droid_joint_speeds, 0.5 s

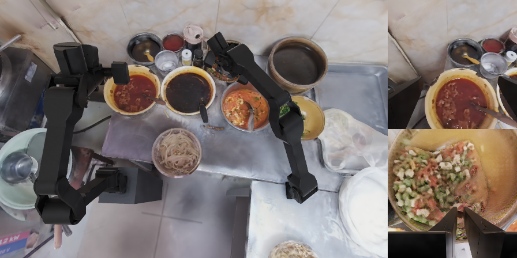R joints 36 138 132 -65 19 59, 470 -73 98, 44 -9 -90, -42 -90 -11, 6. L joints 0 69 74 -43 1 -1, 353 342 288, 79 -1 -62, 0 -100 2, 86. Camera -31 53 883, 29 0 -96, 3 -100 1

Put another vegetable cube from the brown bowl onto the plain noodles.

[0.20, -0.11, -0.19, 0.06, -0.09, -0.32, 0.95, 0.00, 0.00, 0.00, 0.00, 0.00, 0.00, 0.00]
